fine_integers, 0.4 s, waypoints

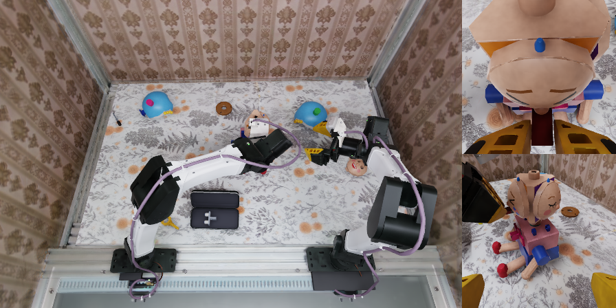R 330 -230 184, 42 86 -27, 90 -43 1, 81. L 337 -51 151, 72 -1 -69, -5 -100 -4, 15. Camera -154 6 958, 49 2 -87, 0 -100 -3
33017,-23040,18393,-17751,-11246,-13497,8082,33670,-5103,15136,-28741,933,-12302,1464

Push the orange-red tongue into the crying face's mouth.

33004,-22961,18385,-17883,-11230,-13351,8007,34283,-4923,15036,-28680,1065,-12173,0
